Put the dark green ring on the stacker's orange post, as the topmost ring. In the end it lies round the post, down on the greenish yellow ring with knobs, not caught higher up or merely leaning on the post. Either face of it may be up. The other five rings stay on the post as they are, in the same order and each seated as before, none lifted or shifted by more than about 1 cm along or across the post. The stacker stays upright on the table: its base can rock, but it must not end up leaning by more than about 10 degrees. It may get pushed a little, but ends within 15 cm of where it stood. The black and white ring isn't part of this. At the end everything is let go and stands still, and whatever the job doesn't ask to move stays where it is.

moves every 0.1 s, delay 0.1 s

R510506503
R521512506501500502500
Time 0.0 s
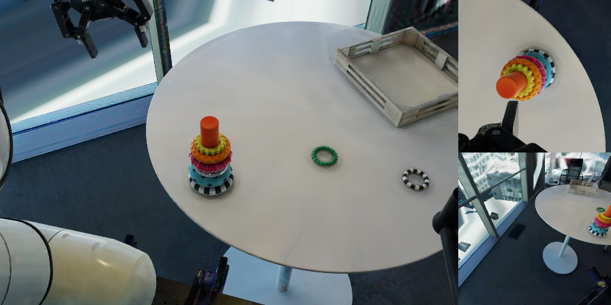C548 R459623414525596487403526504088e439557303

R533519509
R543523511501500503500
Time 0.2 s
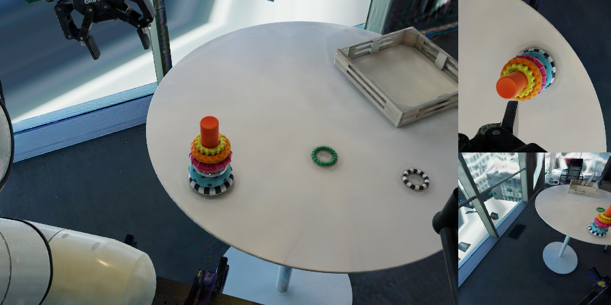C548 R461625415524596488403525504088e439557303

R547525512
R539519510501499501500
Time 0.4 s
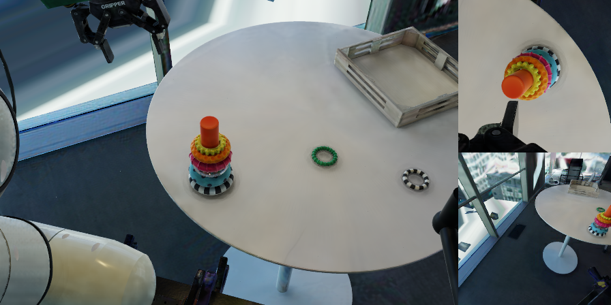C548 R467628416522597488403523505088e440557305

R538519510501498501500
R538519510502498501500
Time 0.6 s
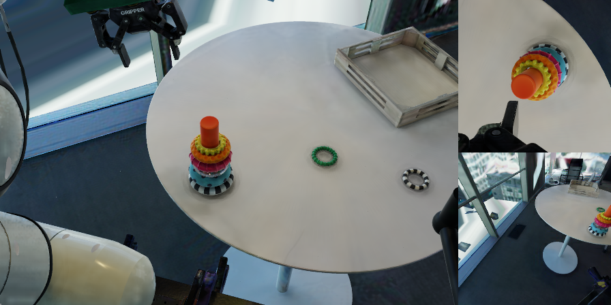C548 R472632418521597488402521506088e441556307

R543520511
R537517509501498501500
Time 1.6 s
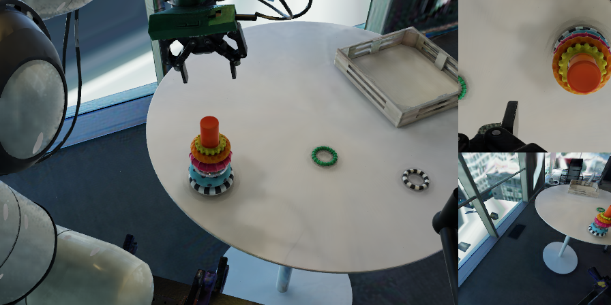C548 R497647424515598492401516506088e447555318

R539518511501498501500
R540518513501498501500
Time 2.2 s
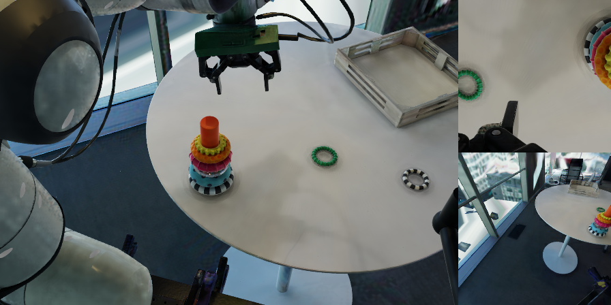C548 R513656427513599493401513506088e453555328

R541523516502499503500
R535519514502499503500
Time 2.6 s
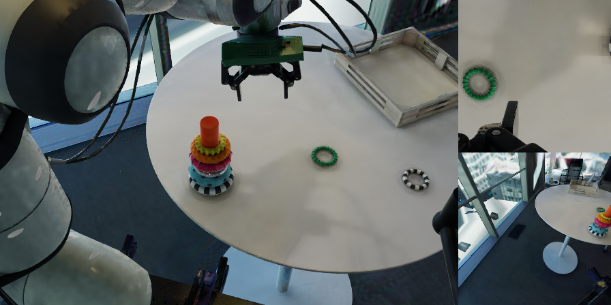C548 R523663429512599493401512506088e458556335

R539524517502499504500
R534520515502500503500
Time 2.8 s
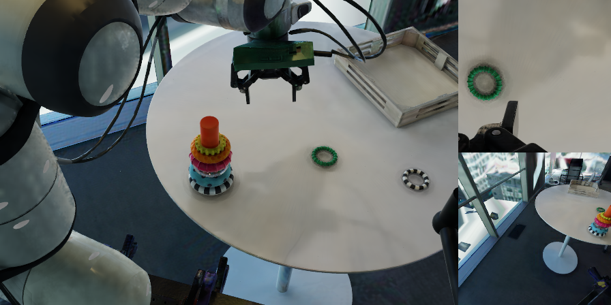C548 R528666430511599494401511506088e460557339

R535522515502500503500
R536524516502499503500
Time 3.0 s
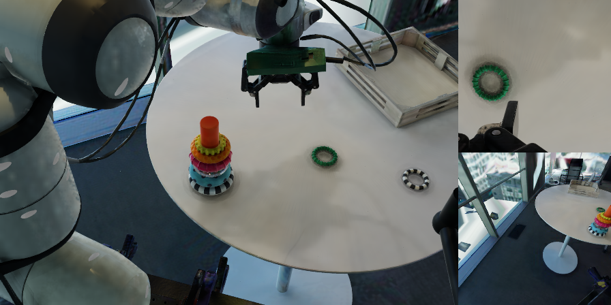C548 R532670432509599494401510506088e463559343

R539527517503499504500
R534522515502499503500
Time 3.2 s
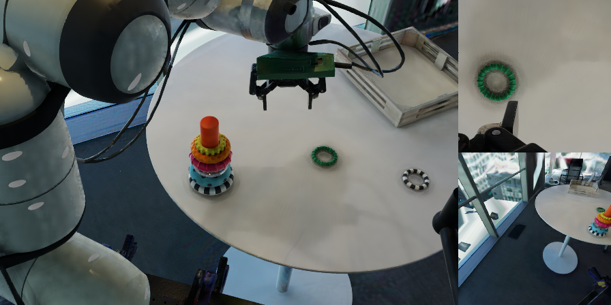C548 R537674433508600495401508506088e466561347

R535525514502499503500
R535527515502499503500
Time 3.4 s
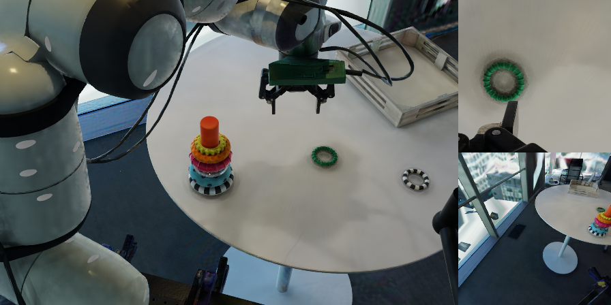C548 R541678434506600495400507506088e469563350

R537530516503499503500
R532525514503499502500
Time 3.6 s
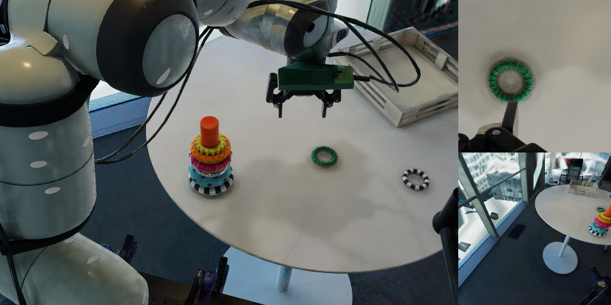C548 R545682435505600496400505506088e472565354

R532528514503500502500
R531530514503500503500
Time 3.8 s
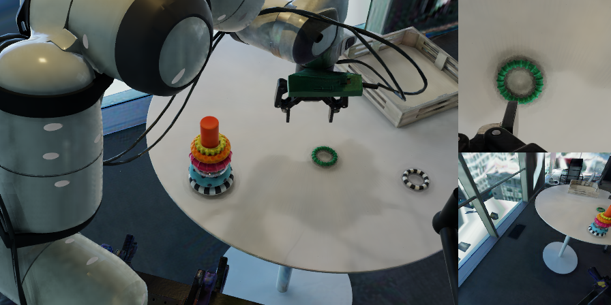C548 R550686436504600496400504506088e475568357

R532534515503499503500
R528529514502499502500
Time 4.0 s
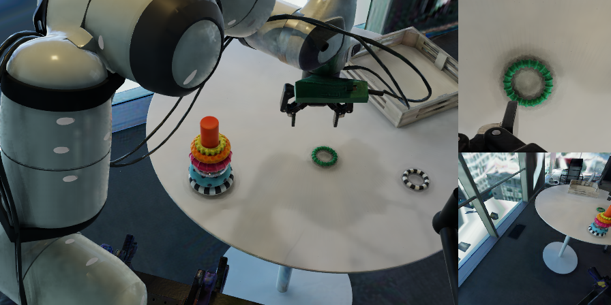C548 R553691437503600497400503506088e478571360

R524529513502499502500
R519526513503499502500
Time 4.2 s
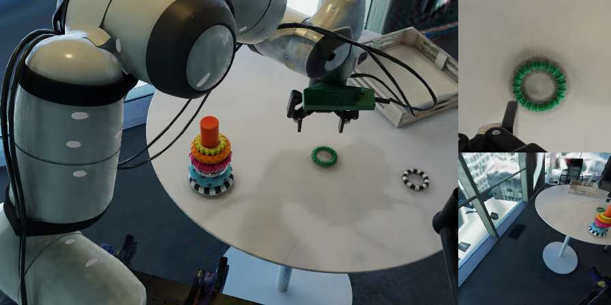C548 R556695437502600497400502506088e481573362

R516523513503499502500
R514520512503499502500
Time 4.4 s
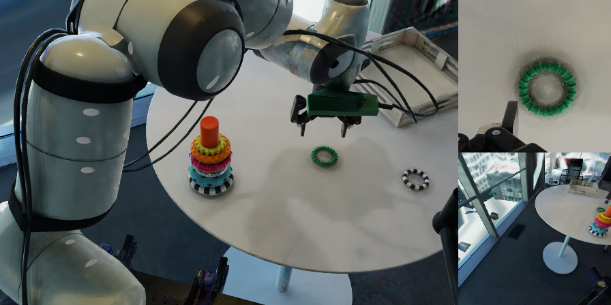C548 R559700438501600497400502506088e484577365

R512516511503499502500
R510513510503499501500
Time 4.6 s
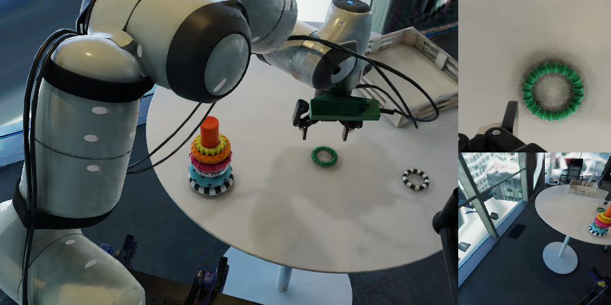C548 R560703438501600497400501506088e485579367

R508511509503500501500
R506509508
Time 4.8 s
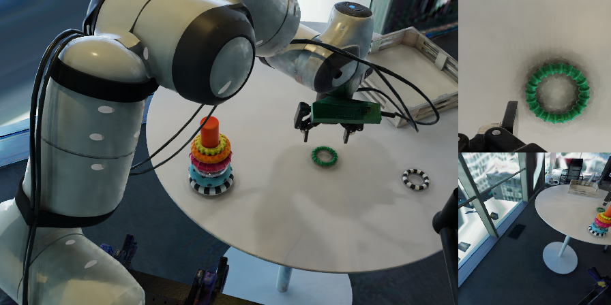C548 R561706439501600497400501506088e486580368

R505509508
R505509508
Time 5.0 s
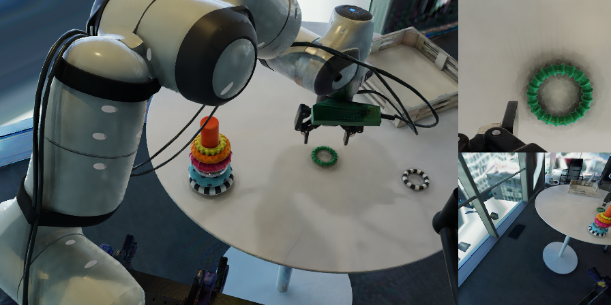C548 R561707439500600497400501506088e487581368

R505508507
R505505507
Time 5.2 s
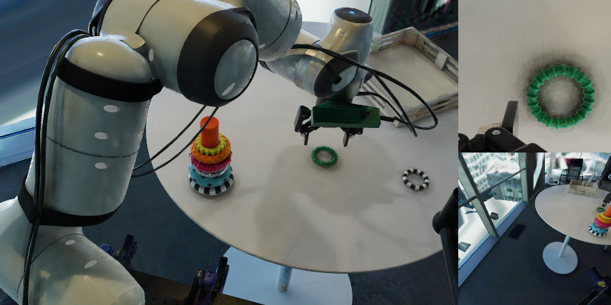C548 R562709439500600497400501506088e487582369

R505502507
R505500507
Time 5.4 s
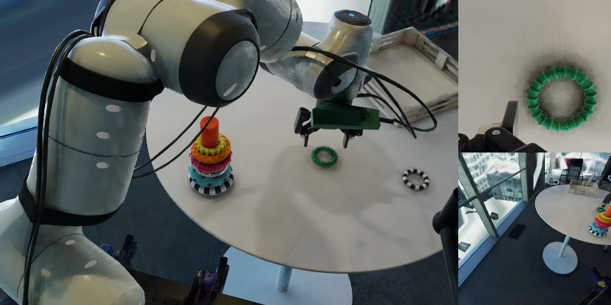C548 R562710439500600497400501506088e488582369

R504499507
R504499507
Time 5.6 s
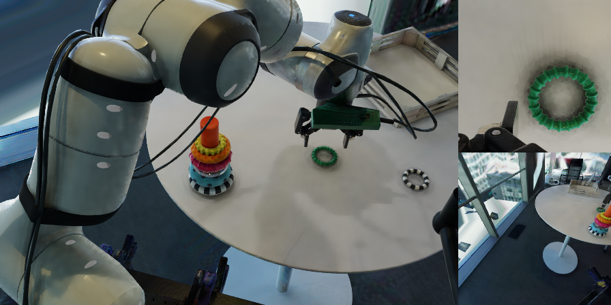C548 R562710439500600498400501506088e488583369

R503500505
R503500503
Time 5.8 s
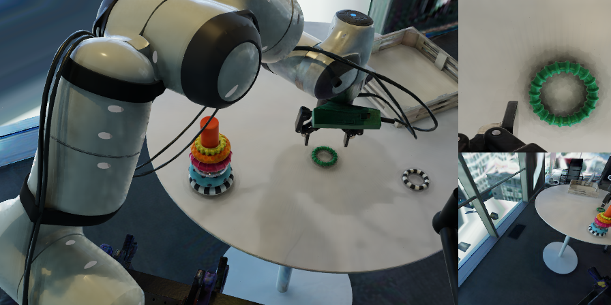C548 R562709440500600499400500506088e488583369

R501501502
hold
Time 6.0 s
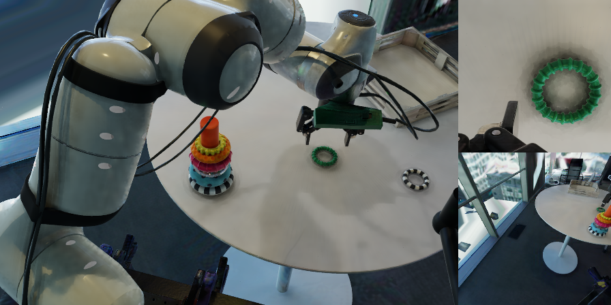C548 R563710441500600500400500506088e489583369

hold
hold
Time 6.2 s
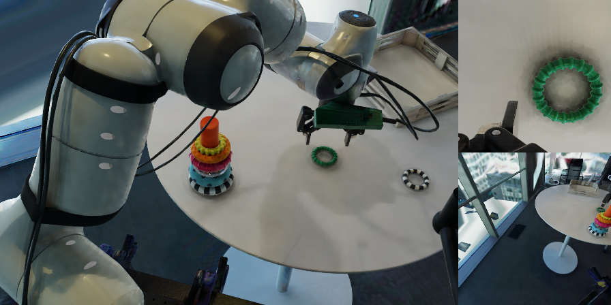C548 R563710441500600500400500506088e489583369

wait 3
R501505500500500500493
R501511500500500500493
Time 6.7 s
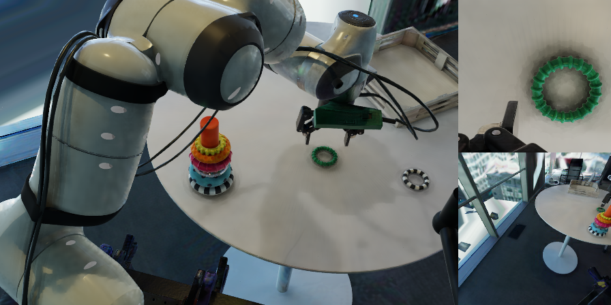C548 R563710441500600500400500506087e489584369

R502519501500500500495
R502523501
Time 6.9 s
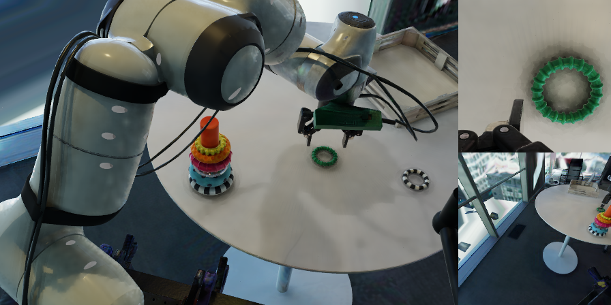C548 R563711441500600500400500506081e489584369

R502519502
R502516502
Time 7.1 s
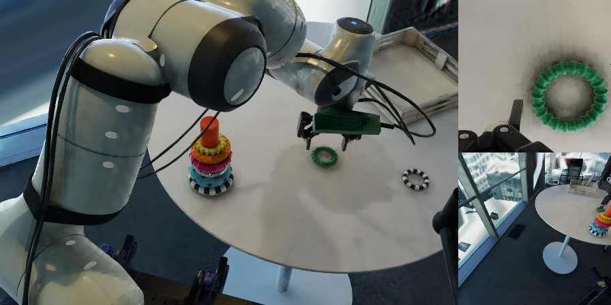C548 R563714441500600500400500506081e490586370

R502513502
R502511502
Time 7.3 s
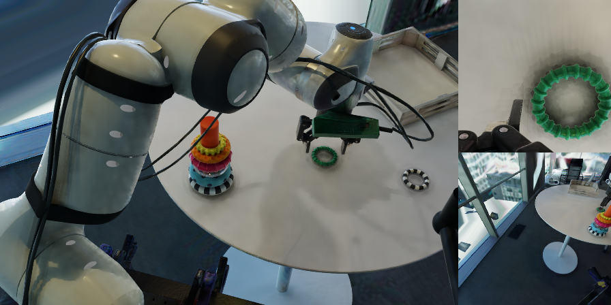C548 R563717441500600500400500506081e491587371

R502507502
R501507501
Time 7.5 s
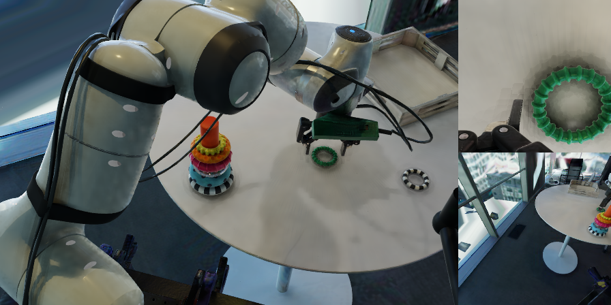C548 R563719441500600500400500506081e491588372

R501508501
R501508501
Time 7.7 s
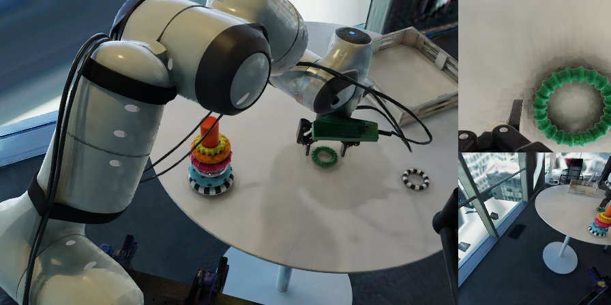C548 R563720441500600500400500506081e492589372

R501508501
R501507501
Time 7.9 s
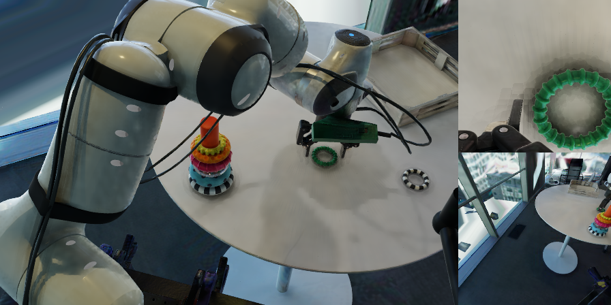C548 R563721441500600500400500506081e492589372

R500505501
R500503501
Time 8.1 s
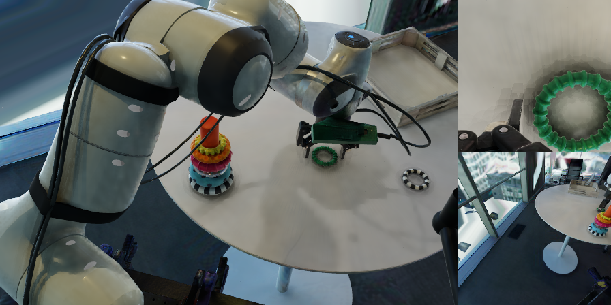C548 R563722441500600500400500506081e492590373

hold
hold
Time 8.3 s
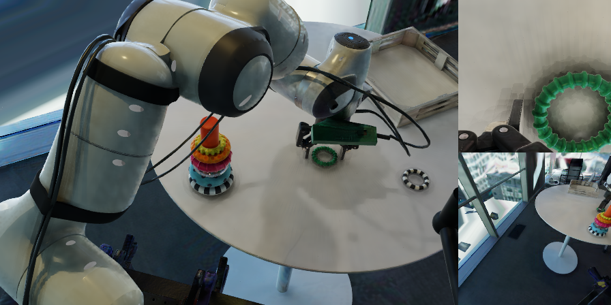C548 R563722441500600500400500506081e492590373

hold
R501500500500499500460
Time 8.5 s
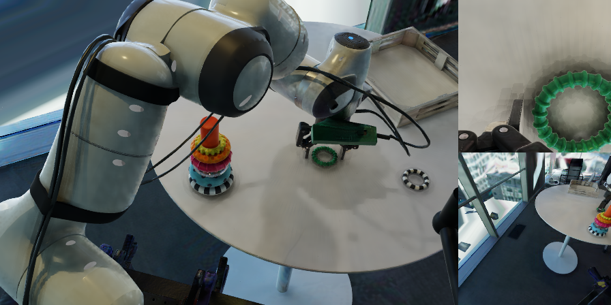C548 R563722442500600500400500506081e492590373

R500500500500499500460
R500500500500500500460
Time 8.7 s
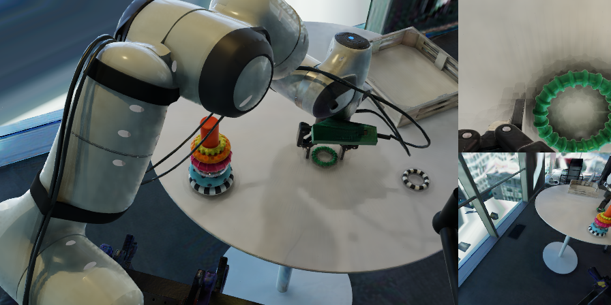C548 R563722442500600500400500506074e492590373

R500500500500500500460
R500501499500500500460
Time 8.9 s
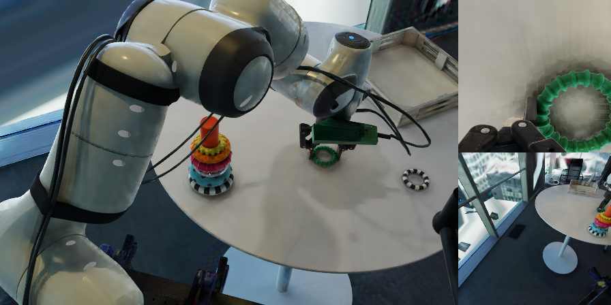C548 R564722442500600500400500505063e492590373

R500501499500500500460
R500501499500500500460
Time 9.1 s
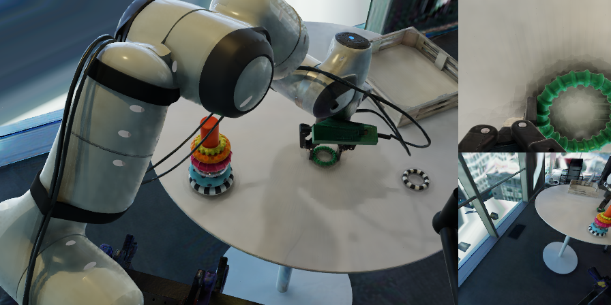C548 R564722442500600500400500505063e492590373

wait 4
R498489499
R497478499
R489457497
